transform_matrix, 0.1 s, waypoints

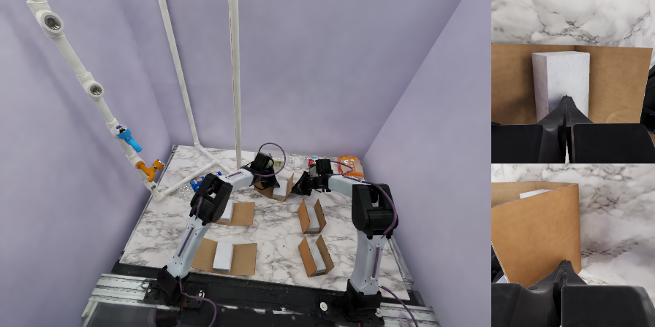R 466 -137 47, 42 58 -70, -19 -70 -69, 0. L 493 -70 49, 46 -62 -63, -11 -75 65, 0. Camera -130 58 851, 68 4 -73, 7 -100 2
right matrix: 0.890 -0.186 0.416 0.466 -0.417 -0.702 0.578 -0.137 0.184 -0.688 -0.702 0.047; gripper: 0.000
left matrix: 0.883 -0.114 0.456 0.493 0.226 -0.748 -0.624 -0.070 0.412 0.654 -0.635 0.049; gripper: 0.000

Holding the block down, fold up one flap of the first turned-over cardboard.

right matrix: 0.882 -0.152 0.445 0.476 -0.415 -0.696 0.585 -0.134 0.221 -0.701 -0.678 0.072
left matrix: 0.907 -0.079 0.413 0.483 0.202 -0.779 -0.593 -0.066 0.369 0.622 -0.691 0.021
